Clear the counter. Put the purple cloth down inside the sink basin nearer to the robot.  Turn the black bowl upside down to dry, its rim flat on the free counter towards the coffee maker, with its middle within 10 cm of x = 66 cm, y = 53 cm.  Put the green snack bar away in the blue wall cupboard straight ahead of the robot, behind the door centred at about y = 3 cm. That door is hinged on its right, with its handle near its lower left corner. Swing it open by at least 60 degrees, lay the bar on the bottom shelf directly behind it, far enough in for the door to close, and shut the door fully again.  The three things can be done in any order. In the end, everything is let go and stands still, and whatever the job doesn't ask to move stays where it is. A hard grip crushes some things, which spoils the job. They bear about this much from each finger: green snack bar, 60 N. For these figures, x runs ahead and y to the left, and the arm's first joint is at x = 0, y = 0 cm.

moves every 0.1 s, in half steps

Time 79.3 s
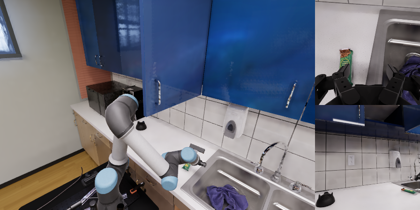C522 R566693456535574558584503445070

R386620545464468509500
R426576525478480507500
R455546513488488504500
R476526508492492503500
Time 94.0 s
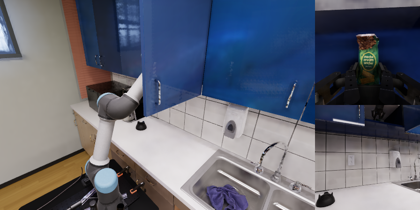C522 R537547538551574543564500423035

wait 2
R500504500
R500508500
R497510500
R497510500
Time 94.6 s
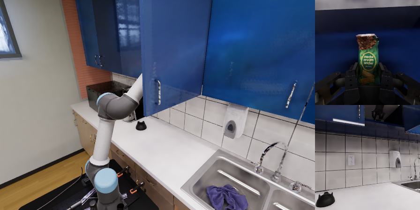C522 R538548538551575543564500423035

R496510498
R496510498
R496508498
R496506498
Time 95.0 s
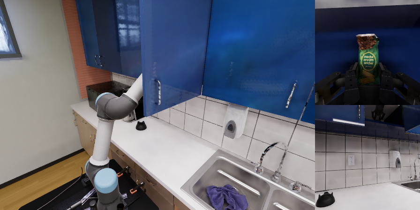C522 R538549538551575543564500423035

R496506498
R496506498
R496506498
R496506498
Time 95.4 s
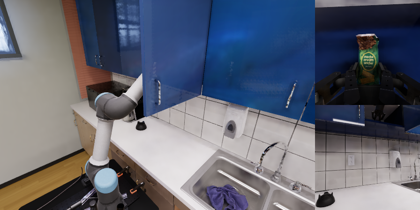C522 R538550538551575543564500423035

R496506498
R496506498
R496506498
R495506496
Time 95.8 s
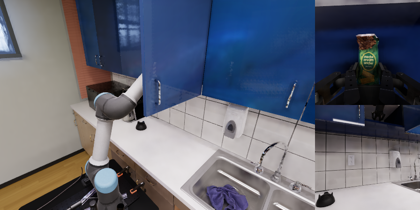C522 R538551539551575543564500423035

R495506496
R495502496
R496500498
R496500498
